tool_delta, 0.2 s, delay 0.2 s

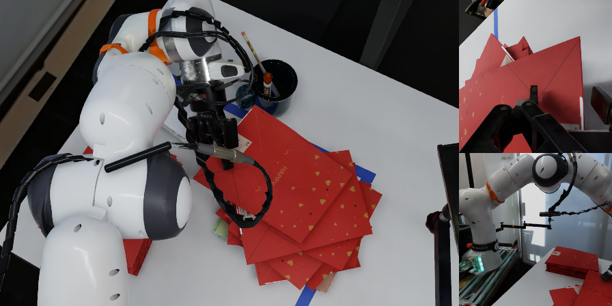R -21 1159 489, 17 60 -78, -56 71 42, 61. Camera 1251, 0 91 40, 100 0 0

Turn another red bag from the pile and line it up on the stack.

R496498501500497498455
